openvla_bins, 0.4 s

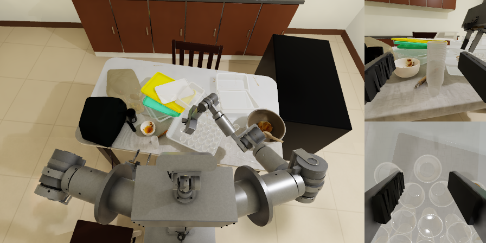R 24 41 1448, -31 42 86, 18 -86 48, 48. L -233 195 1318, 32 -86 41, 95 28 -14, 72. Camera 1382, 2 -48 -87

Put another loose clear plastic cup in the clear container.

200 139 123 124 173 209 127 128 128 128 128 128 128 189
